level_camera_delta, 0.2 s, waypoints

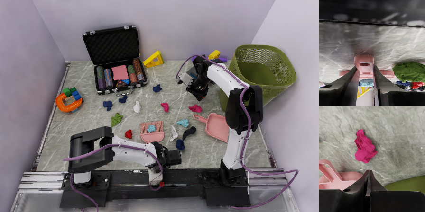R 222 768 511, -16 99 7, 39 -1 92, 0. L -7 847 264, -4 94 34, -99 0 -13, 22. Camera 858, 2 86 52, 100 -2 0

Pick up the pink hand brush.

R500504500498500499500 L500480500499499500478
